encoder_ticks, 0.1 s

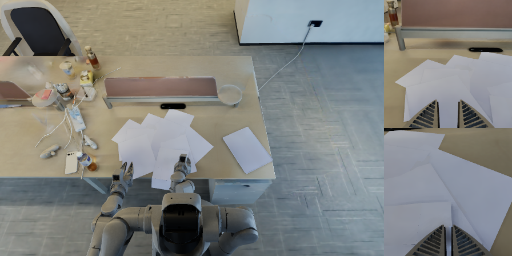R joints -72 20 -37 -121 5 -56 -52, 456 14 42, 71 -11 -70, -16 -99 0, 8. L joints 124 16 -38 -163 -45 30 8, 353 344 191, 88 2 -47, 2 -100 0, 26. Camera -143 -42 1385, 53 1 -85, 1 -100 -1
1230,2275,1628,670,2110,1413,1451,8,3462,2232,1611,193,1539,2391,2134,26

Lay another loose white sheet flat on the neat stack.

1243,2266,1649,632,2118,1361,1475,0,3462,2232,1611,193,1539,2391,2134,27
